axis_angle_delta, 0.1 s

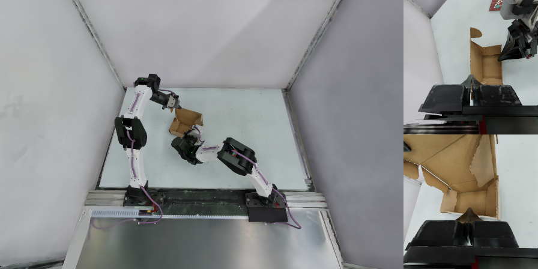R 357 99 63, 96 -4 -28, -16 -89 -43, 0. L 447 138 195, -1 -82 -57, -86 30 -42, 1. Camera -179 2 985, 50 2 -87, 1 -100 -1

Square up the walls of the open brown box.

right position: -0.1 -0.2 -0.5; rotation: -0.84 0.49 0.23 1.9
left position: 1.7 -0.7 -0.8; rotation: 0.25 0.97 0.00 2.0; gripper: 0.0
